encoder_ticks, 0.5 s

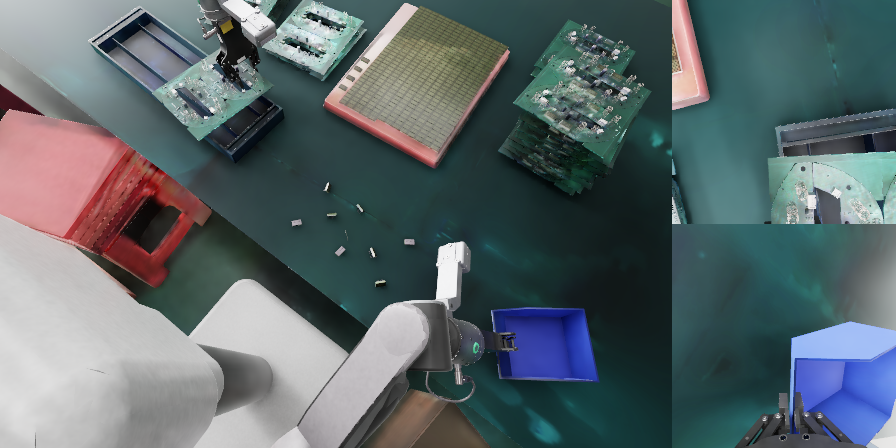R joints -14 1 5 -120 -107 47 74, 348 -383 58, 38 -54 -76, 43 -62 66, 4. L joints -89 40 121 -50 -30 -8 -67, 517 323 67, -3 -19 -98, -99 16 0, 37. Camera 156 -191 701, 29 22 -93, 60 -80 0
1894,2054,2105,682,828,2582,2890,4,1034,2501,3428,1483,1703,1952,1280,37

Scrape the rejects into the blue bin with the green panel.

1874,2103,2103,648,867,2569,2904,0,1016,2494,3471,1482,1674,1944,1293,0
